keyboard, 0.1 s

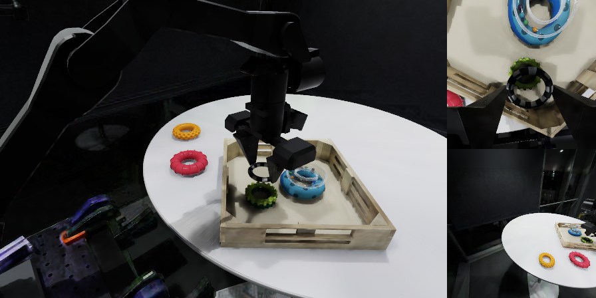R 74 283 390, 1 100 -1, 53 -1 -85, 56. Camera 367, 0 52 85, 100 1 0

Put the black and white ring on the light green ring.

> f4 w1 x11
